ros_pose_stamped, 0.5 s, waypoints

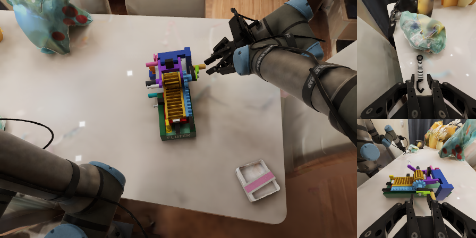R 604 38 156, -21 79 -58, 97 25 0, 40. L 215 753 40, 20 53 -82, 94 -34 0, 39. Camera 84 12 758, 45 15 -88, 16 -98 -8
right_pose: {position: {x: 0.6037, y: 0.0377, z: 0.1555}, orientation: {x: -0.542, y: -0.705, z: -0.281, w: 0.361}}
right_gripper: {position: 0.0402}
left_pose: {position: {x: 0.2155, y: 0.7526, z: 0.0401}, orientation: {x: -0.782, y: -0.547, z: -0.245, w: 0.170}}
left_gripper: {position: 0.0391}

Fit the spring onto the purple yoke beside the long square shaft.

right_pose: {position: {x: 0.6039, y: 0.0378, z: 0.1557}, orientation: {x: -0.542, y: -0.705, z: -0.281, w: 0.361}}
right_gripper: {position: 0.0399}
left_pose: {position: {x: 0.2208, y: 0.7662, z: 0.0177}, orientation: {x: -0.782, y: -0.547, z: -0.245, w: 0.170}}
left_gripper: {position: 0.0394}
